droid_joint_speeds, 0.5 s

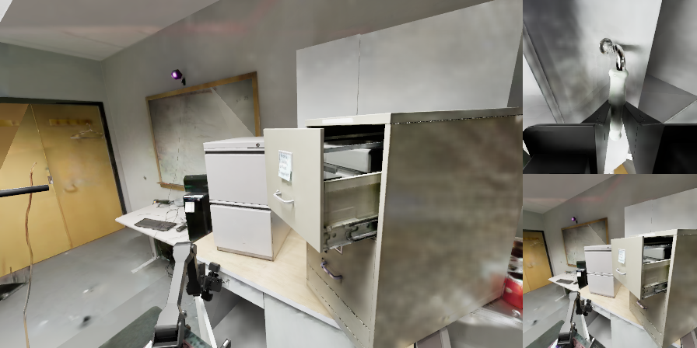R joints 36 147 58 58 21 109, 440 248 -84, 85 19 -49, -50 1 -87, 11. Camera -264 -572 759, 81 55 -23, 55 -83 -5

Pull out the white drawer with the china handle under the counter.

[0.07, -0.13, -0.14, -0.12, 0.01, 0.11, 1.00]
